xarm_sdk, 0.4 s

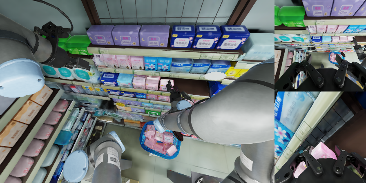R 621 -102 68, 99 17 -1, 11 -67 -73, 86. L 375 360 427, 47 -1 -88, -1 -100 0, 88. Camera 73 -4 764, 52 19 -83, 20 -98 -10
right.set_servo_cartesian([621.2, -101.7, 68.4, -90.4, -43.0, -79.9])
right.set_gripper_position(835)
left.set_servo_cartesian([375.4, 359.5, 426.8, 179.8, -28.3, -0.2])
left.set_gripper_position(850)

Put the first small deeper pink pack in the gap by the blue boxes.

right.set_servo_cartesian([616.3, -102.7, 69.3, -90.4, -43.0, -79.9])
right.set_gripper_position(847)
